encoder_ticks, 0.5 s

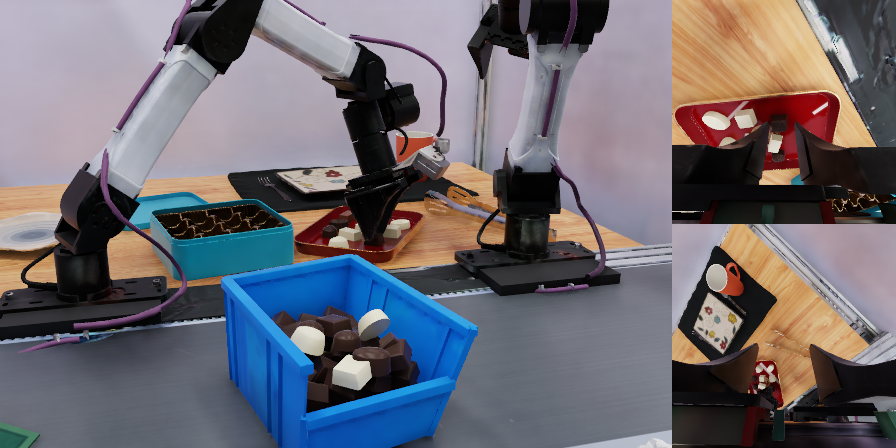R joints -17 65 73 -57 10 30, 266 -401 258, 56 -37 -74, -71 -67 -21, 84. L joints -68 130 103 -55 19 62, 147 -126 31, -25 -26 -93, -76 65 2, 41. Camera -860 203 354, 93 -24 -29, -25 -97 0
1858,2789,2884,1399,2164,2395,84,1277,3522,3220,1423,2262,2748,41

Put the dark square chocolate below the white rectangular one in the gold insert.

1858,2789,2884,1399,2164,2395,84,1277,3524,3216,1429,2262,2748,39
